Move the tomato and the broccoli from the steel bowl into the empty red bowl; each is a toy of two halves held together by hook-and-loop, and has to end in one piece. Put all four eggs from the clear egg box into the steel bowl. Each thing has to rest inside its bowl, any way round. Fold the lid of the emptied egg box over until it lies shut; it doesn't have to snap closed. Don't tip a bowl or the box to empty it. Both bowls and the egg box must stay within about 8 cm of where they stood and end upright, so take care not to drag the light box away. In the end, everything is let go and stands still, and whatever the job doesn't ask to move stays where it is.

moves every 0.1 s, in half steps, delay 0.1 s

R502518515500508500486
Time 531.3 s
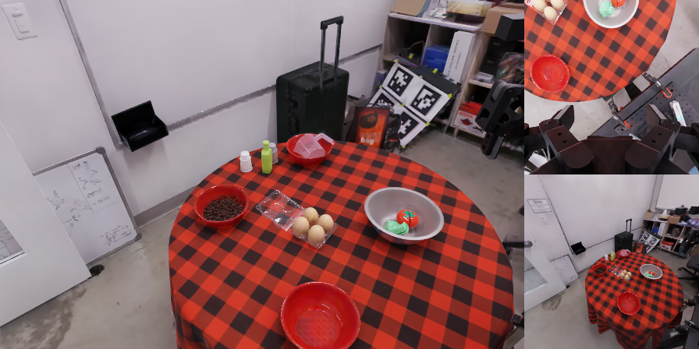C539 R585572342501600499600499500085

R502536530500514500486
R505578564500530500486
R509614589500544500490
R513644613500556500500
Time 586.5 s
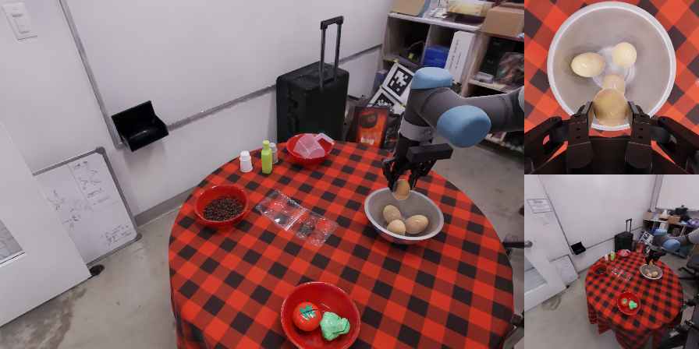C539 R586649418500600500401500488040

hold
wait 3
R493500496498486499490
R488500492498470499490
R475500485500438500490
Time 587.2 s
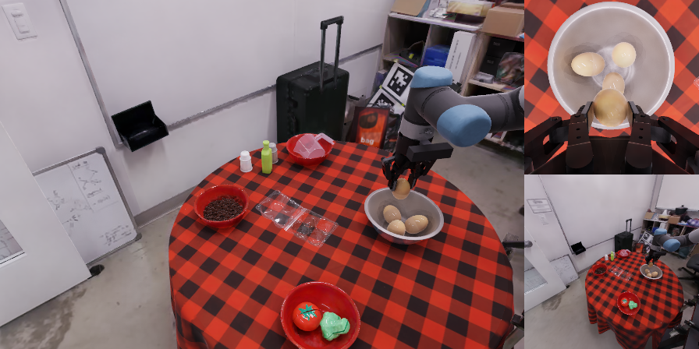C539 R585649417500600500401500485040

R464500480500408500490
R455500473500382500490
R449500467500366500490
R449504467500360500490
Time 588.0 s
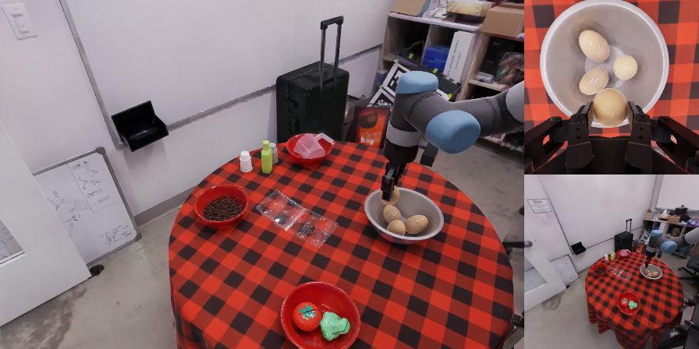C539 R575650412500600500451500413040

R490598491500476500490
R496594493500488500490
R498584493500494500490
R500562494
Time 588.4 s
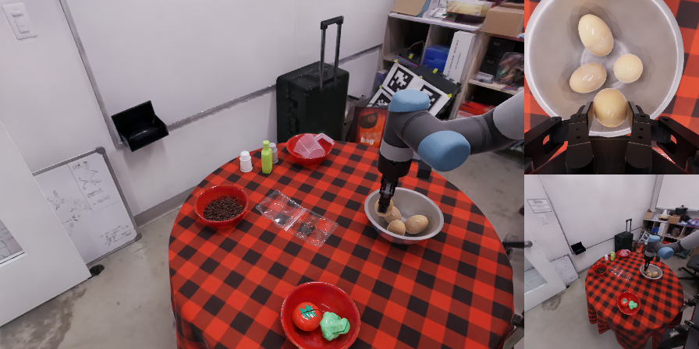C539 R573661411500600500460500408040

R499542496
R501526496498498499518
R501516496498500499518
R501512496498500499518
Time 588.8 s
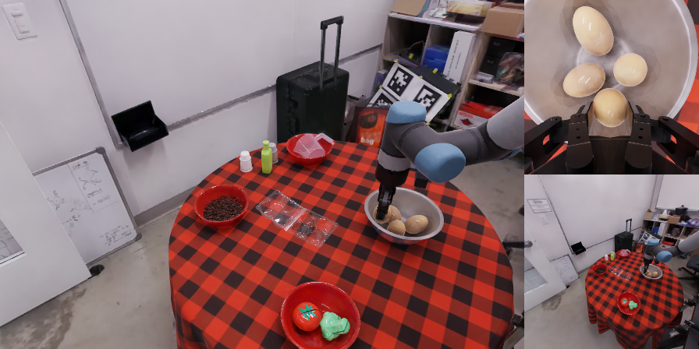C539 R573665411500600500460500408042

R501508496498500499518
R501506498500500500515
R501504498
hold
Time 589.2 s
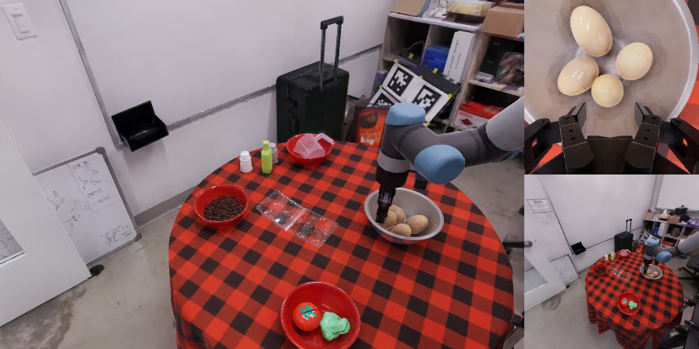C539 R573666410500600500460500408058

hold
hold
hold
hold
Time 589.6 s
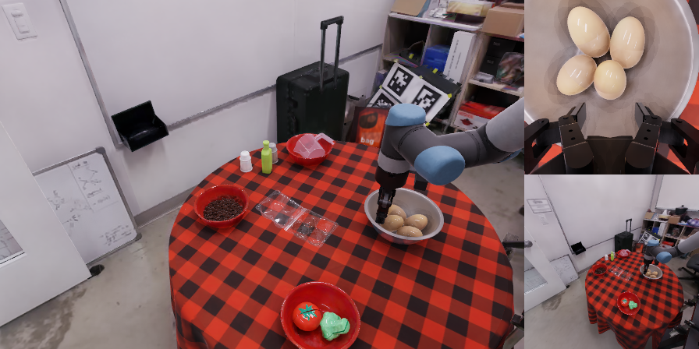C539 R573666410500600500460500408058

R500476500
R500452500
R473416509498484499484
R443388518496470499484
R392402531494442498484
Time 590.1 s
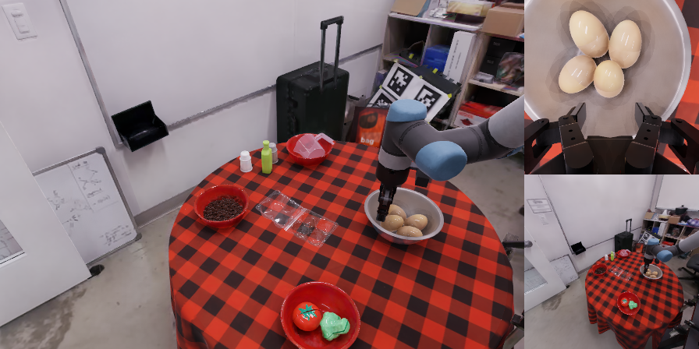C539 R571659411500600499465499406052

R347424543492418498490
R316450551490400497500
R294472556488390497500
R286484556488386497500
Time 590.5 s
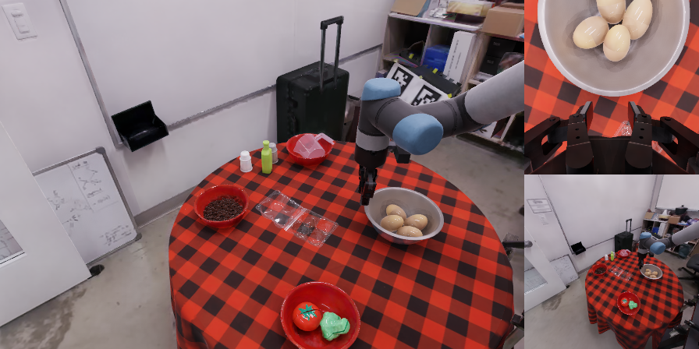C539 R554653415502600496496496400042

R280492556486382496500
R278496555486382496500
R278498555486380496500
R282506555488388497500
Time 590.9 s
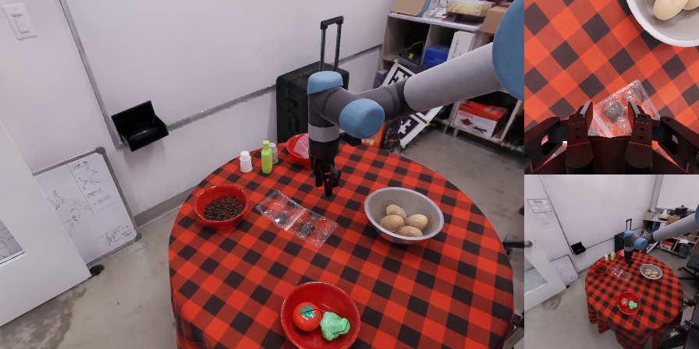C539 R527652422506600492544490411042

R288516554488398497500
R322524545492426498500
R356530535494452498500
R402524523496472499500
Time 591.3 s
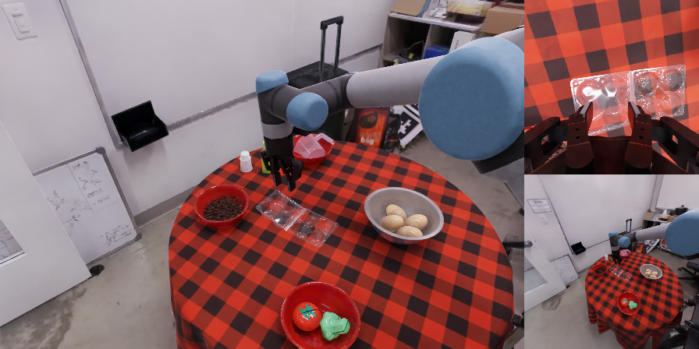C539 R502655428511599491575486436042

R441516513498486499500
R469508508500494500500
R484504504
R493500502
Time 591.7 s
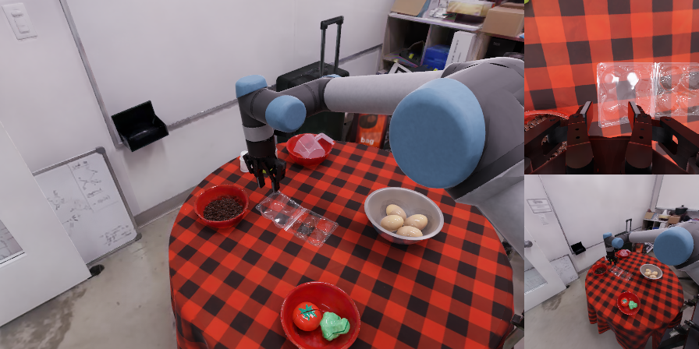C539 R497656429511599491578486439042

R497500503
R498498501
hold
hold
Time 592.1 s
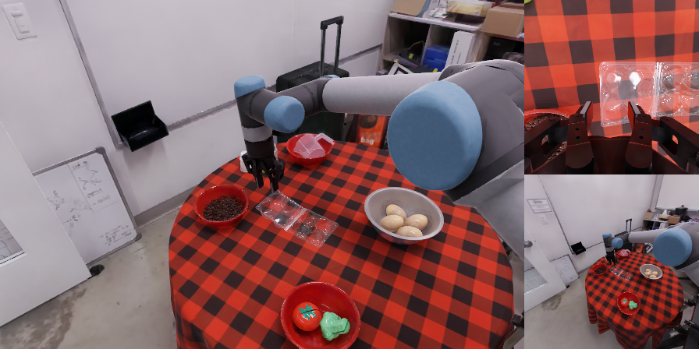C539 R496656430511599491578486439042

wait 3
R501526502492500492500
R501550504486502484500
R500572506480502476500
R500586506478502473500
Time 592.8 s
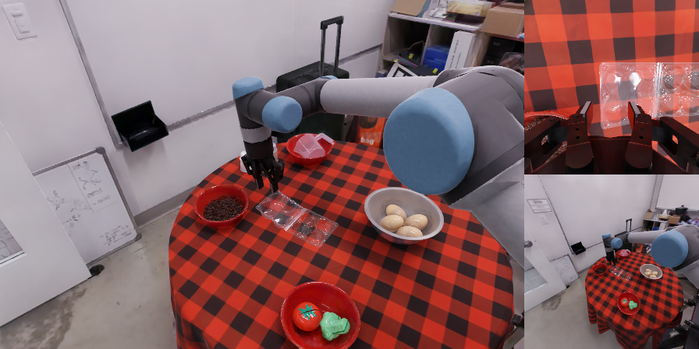C539 R496660430515598488577481439042

R504580501483502479500
R507572496488502484500
R506550493494502492500
R505532495
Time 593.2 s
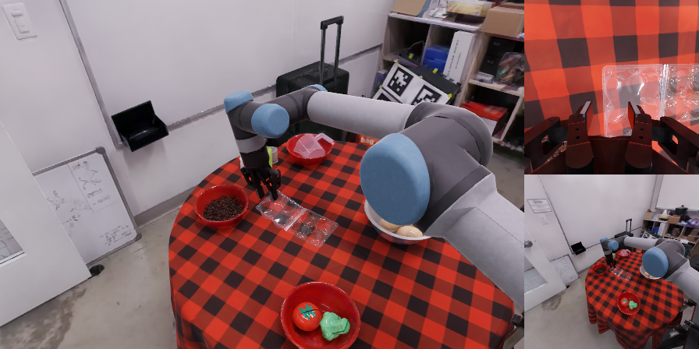C539 R497669430523595481574470440042

R503518497499500498486
R501508498498500499486
R501506498498500499486
hold
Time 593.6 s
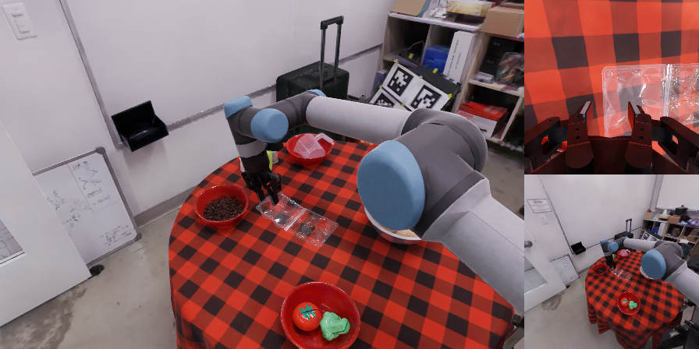C539 R497671430524595480574469440031

R500500500500500500470
R500500500500500500472
R499498502500500500472
R499498502500500500472
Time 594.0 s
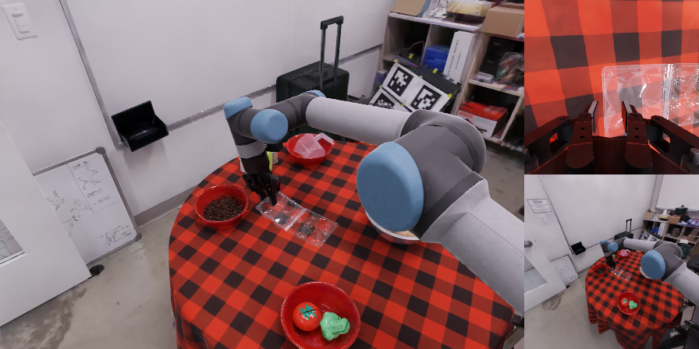C539 R497671430524595480574469440015

R499498502500500500485
R500498500500500500486
R500500500500500500486
hold
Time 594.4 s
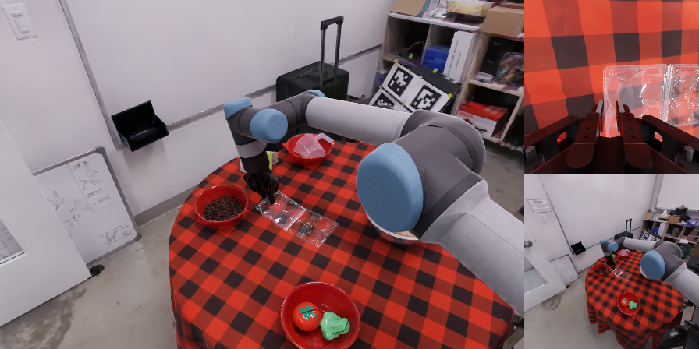C539 R497671430524595480574469440014

hold
R502494499505500505490
R502488499509500511490
R505474497520500524490
R507462496529500537490
R513446489542500553490
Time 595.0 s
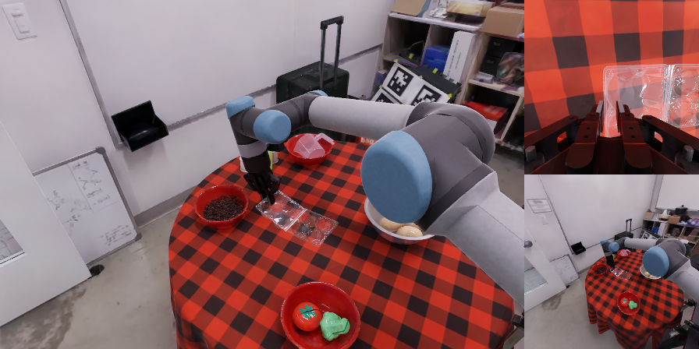C539 R497670430518597485575476439014

R521432485551500564490
R529424477559500572490
R538420469564500578490
R545420463567500581490
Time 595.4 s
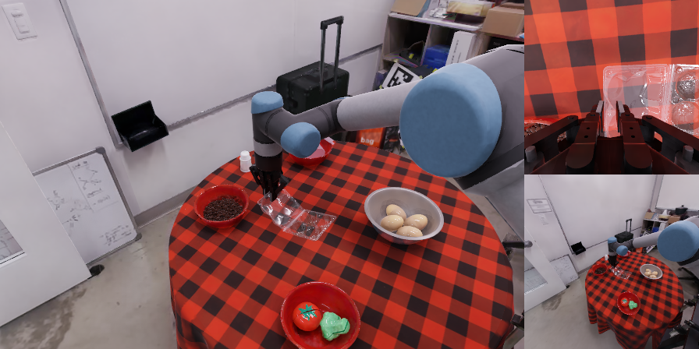C539 R499662428488599509577515438014

R551422458569500583490
R556428453569500583490
R560432448569500583490
R559442450564500578490
